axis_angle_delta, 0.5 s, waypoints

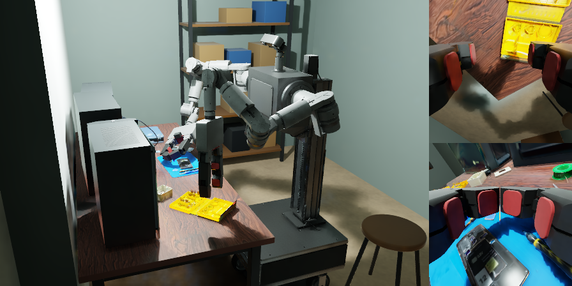R 509 -220 55, 58 75 -32, 66 -67 -35, 1. L 469 347 138, 3 14 -99, -70 -71 -12, 106. Camera 935 1680 852, -32 -88 -34, -94 34 0

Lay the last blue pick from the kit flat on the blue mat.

right position: -0.2 -0.1 -1.8; rotation: -0.12 0.77 -0.63 0.3; gripper: 0.0
left position: 0.0 0.0 0.0
